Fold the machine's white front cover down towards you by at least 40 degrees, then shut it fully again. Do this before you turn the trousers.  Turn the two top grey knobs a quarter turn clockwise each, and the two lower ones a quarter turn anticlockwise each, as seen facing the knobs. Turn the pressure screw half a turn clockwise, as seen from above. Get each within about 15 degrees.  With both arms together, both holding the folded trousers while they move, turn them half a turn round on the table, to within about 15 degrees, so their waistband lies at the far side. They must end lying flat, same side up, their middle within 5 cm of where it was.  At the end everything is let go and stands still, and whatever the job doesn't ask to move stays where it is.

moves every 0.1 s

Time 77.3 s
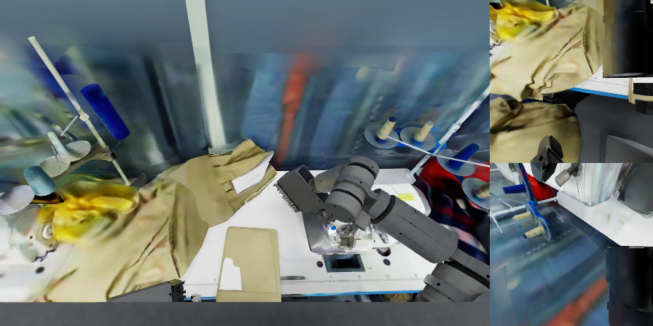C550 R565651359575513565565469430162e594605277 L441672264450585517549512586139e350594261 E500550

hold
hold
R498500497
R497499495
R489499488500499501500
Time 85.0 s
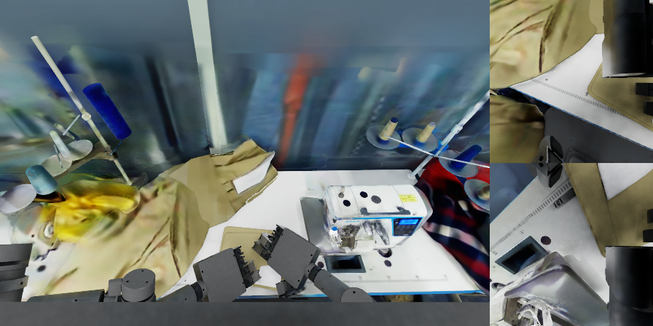C550 R541702310551585511510507401142e583617220 L476699291447585506531512594140e391613265 E500550

R499476500 L500476500
R502482494 L495481502
R506488486 L490486503499499500500
R508495476e516496476 L485493509499497500500
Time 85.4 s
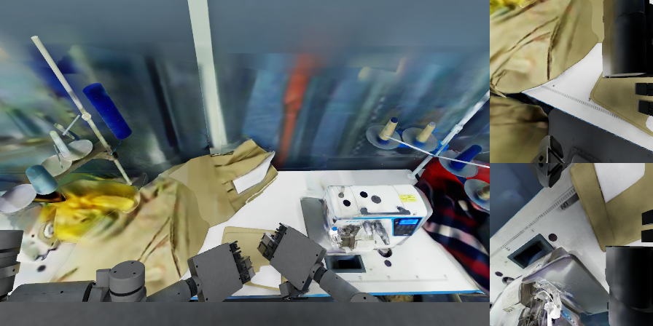C550 R542695306551586510509506401142e580614212 L473692292447585505530513595139e387610270 E500550

R508499469e523496474 L483498515500497500500
R505501467 L486501519500497500500
R502501468500498499500 L490500523500497500500
R498501473500494500500 L495500525501497500500
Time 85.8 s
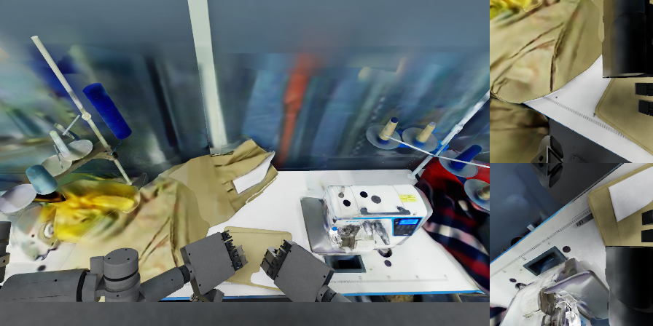C550 R543696293551586511512506401142e588612203 L468692300447585503526513596139e384607273 E500550

R496501477500491500500 L500500527
R497501487500484499500 L506500527e512490516
R497501495500479500500 L511499528
R496501505501476499500e558518546 L516498527
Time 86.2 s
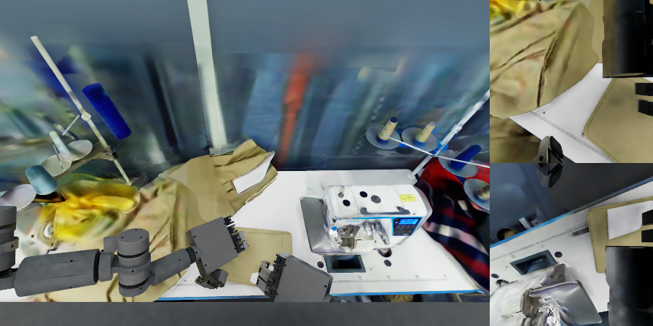C550 R541696288547586521532506405142e602615206 L470692310447585502524513596139e388604278 E500550

R494500515501474499500e555514565 L520499525500502500500
R495501515502479498500 L519499518
R495500514501487499500 L514499512
R496500507500494500500 L508500505
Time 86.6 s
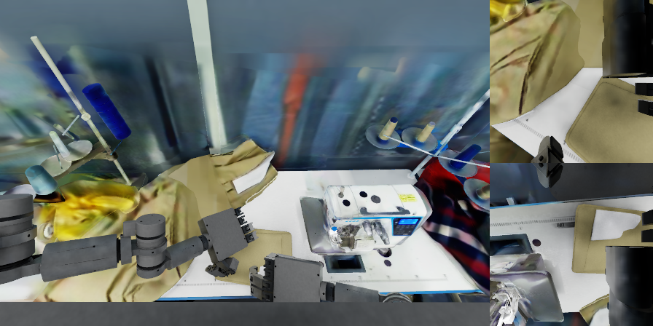C550 R537696292538586535559506419142e617619228 L478692318447585503526513596139e397600282 E500550

R500500503 L502499501
hold
hold
hold
R497508506500497500500 L497508502
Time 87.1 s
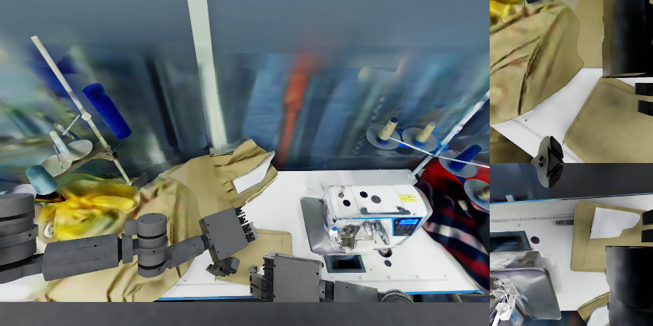C550 R537696294537585536561507421142e618619231 L478692319447585503526513596139e398600282 E500550

R493515511500494500500 L493515505501499501500
R496517506499497500500 L495517503
R499516503 L498518500
R500514500 L500515498
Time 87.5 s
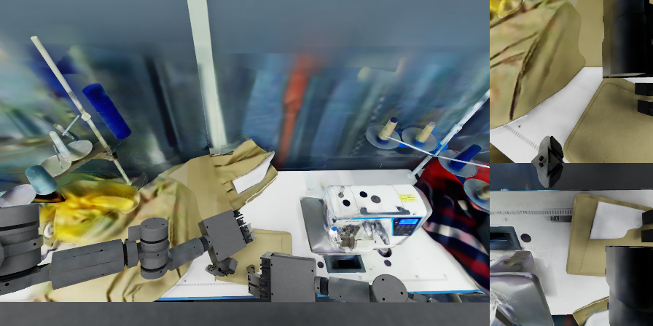C550 R536702297536585538564508423142e616620238 L476699321447584504525511596139e400604278 E500550

R500510500 L500510499
R502508498500502500500 L497508497
R505506494500505500500 L495506495
R508504490500509499500 L492506491
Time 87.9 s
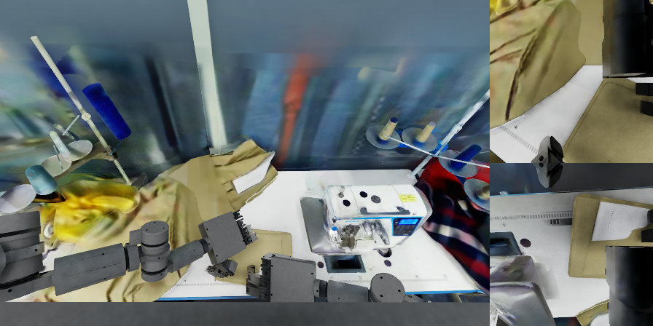C550 R536705296538585536559508420142e614620236 L476701320447584505526510596140e400606276 E500550

R509503487500512499500 L489506488499499500500
R508503486500512500500 L489505486
R508502488499513500500 L490504485499499500500
R507501490499514500500 L491503485
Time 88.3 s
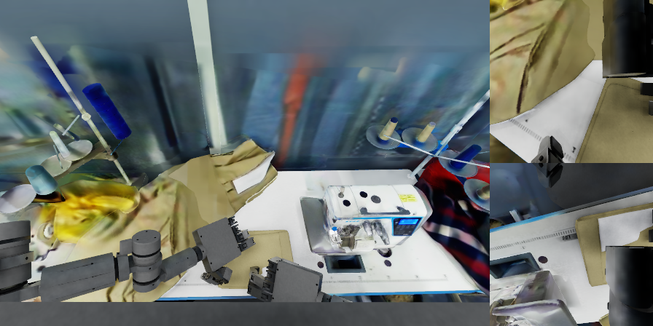C550 R539706290544586527542506410143e612619224 L472702315447585504525511596141e394608273 E500550

R505501492500514500500 L492502484
R502501492500513500500 L493501484
R501501494500513500500 L494501484
R502501499500512500500 L495502483
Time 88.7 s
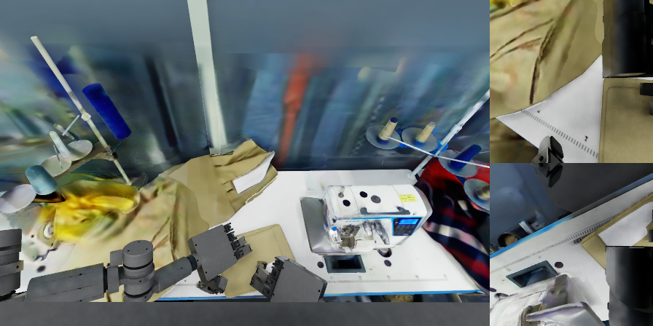C550 R541706289549586518523507403142e603618212 L469702309447585504525511596140e390610269 E500550

R503500501499510500500 L497502482
R503500505499507500500 L498501482500501500500
R501500507500506501500e491499500 L498501483
R502500509500503500500 L498502483499502500500
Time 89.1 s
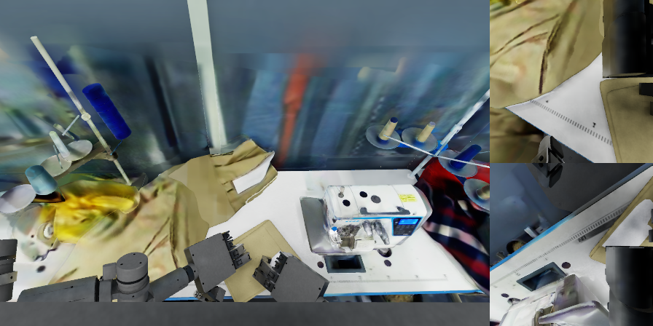C550 R542706290550586512513506401142e597617210 L468702303447584505526510596140e387612266 E500550

R502501510 L499501482
R500500512500501500500 L500501484499501500500
R501500513 L502502484499502500500
R499500513 L503501485500502500500
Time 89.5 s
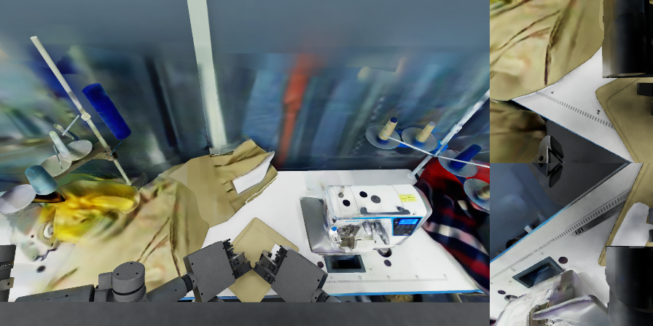C550 R542706295550586511513506401141e594617211 L469702297447584507528511595139e386613264 E500550

R498500514 L504501485500502499500
R496500513 L506501486499502499500
R495499514 L506501486499502500500
R495499514 L508501488499502500500
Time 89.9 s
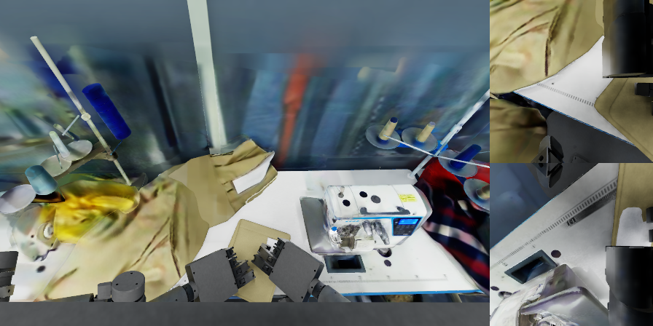C550 R541706301551585512512506401140e590618216 L471703291447584508532510594139e387614261 E500550

R494500514500499500500e500503513 L509501489499502500500
R494500510e501503511 L508500493499502500500
R496500507 L507500495
R498500504 L503501497
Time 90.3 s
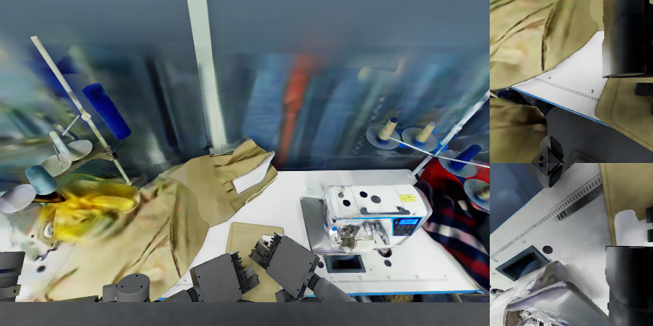C550 R539706305551585512513506401140e589619220 L474703289447584509534511593139e389615261 E500550

L501501498
hold
hold
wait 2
R500493500 L500493499
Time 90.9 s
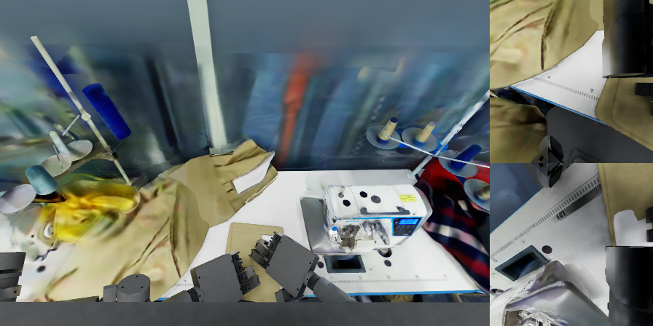C550 R539706306551585512513506401141e588618219 L474702288447585509534512593139e389614262 E500550

R500486500 L500486499
R500480500 L500480499
R499476500 L500476499
R500481500e495495489 L499481501
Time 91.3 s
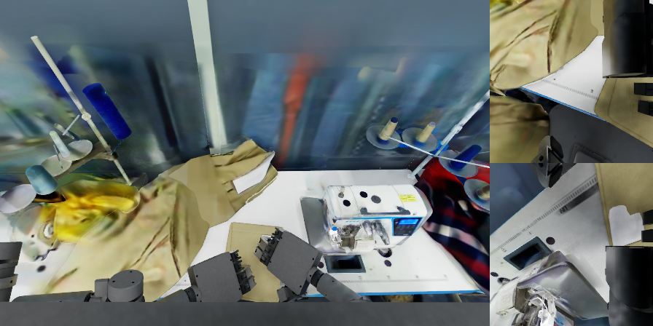C550 R540697306551585512513506401142e582615214 L474694287447585507534513593139e386612266 E500550

R500486500e501498493 L500486501
R503480497 L494481501e493488518
R503473493 L488475500e487483522
R505467487500501501510 L478470502501501500512
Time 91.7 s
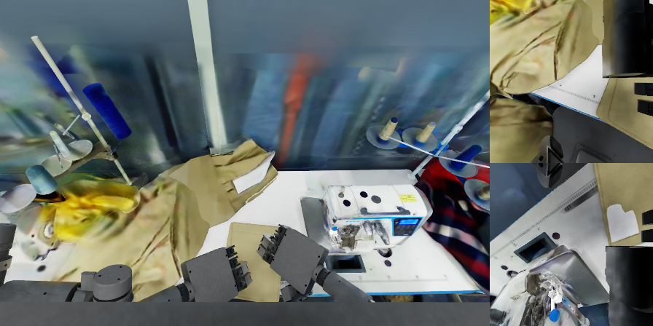C550 R542688304552585512513506401145e581612208 L470685287447585507534513593143e382607272 E500550

R507463483501501501510 L471470502501501500512
R507467481500501501511e507487474 L470474501501501500512
R507474480499500500508e512490477 L470479501500500500508
R505481487501499499506 L478487501500500500505
